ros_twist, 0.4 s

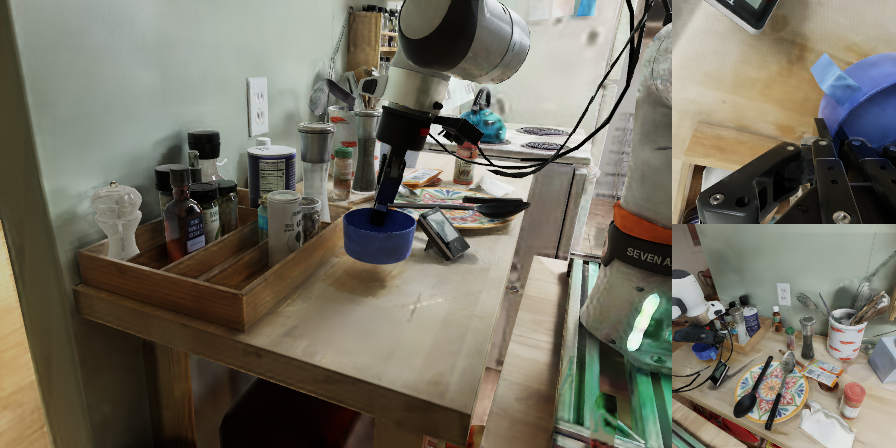R 364 25 75, 16 15 -98, -40 91 8, 6. Camera 109 654 312, 43 -83 -35, -88 -47 3

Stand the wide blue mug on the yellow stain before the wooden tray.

twist: {linear: {x: 0.002, y: -0.001, z: -0.034}, angular: {x: 0.00, y: -0.01, z: 0.02}}
gripper: {position: 0.000}
